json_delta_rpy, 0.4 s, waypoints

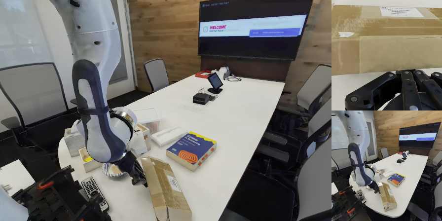R 385 -142 100, 30 -40 -86, -61 -78 15, 0. Camera 93 -482 626, 70 56 -44, 61 -79 -3

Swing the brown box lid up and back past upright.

{"arm": {"position": {"x": 65.2, "y": -46.5, "z": 68.9}, "rotation": {"roll": -3.3, "pitch": -4.2, "yaw": -0.7}}}
